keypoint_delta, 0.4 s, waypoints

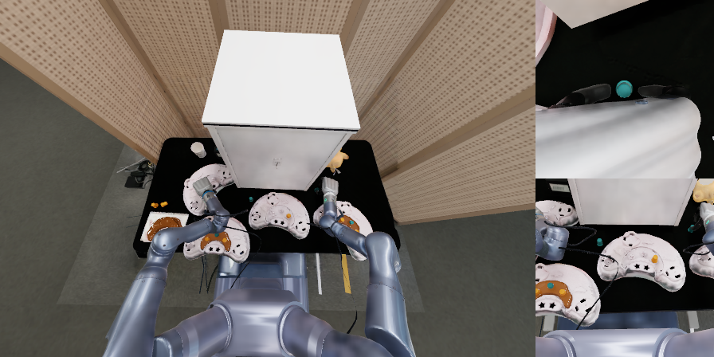R 306 862 291, -31 94 12, 36 0 93, 33, tips 5 100 112, -7 129 139, -14 88 86, -30 82 72, -47 87 67. L -303 858 284, 15 98 15, -71 0 71, 62, tips -14 97 127, -7 146 141, 8 84 88, 24 83 75, 41 91 65. Camera 901, 2 93 37, 100 -2 0

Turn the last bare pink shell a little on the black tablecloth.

R500502500498501493503501505t500500499i500499500 L500500500528500472472500528t500500500i500500500
